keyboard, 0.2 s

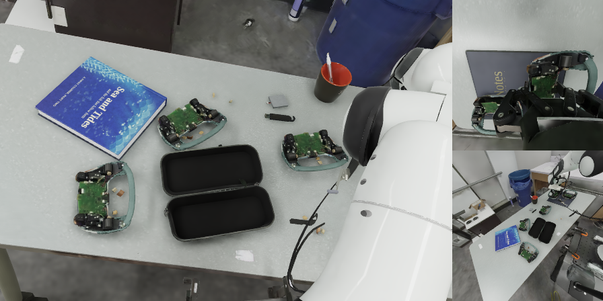R 661 829 634, 12 99 3, -6 -3 100, 68. Camera 888, 15 82 55, 98 -18 0

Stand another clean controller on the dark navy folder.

> d4 f10 w3 e1 x40
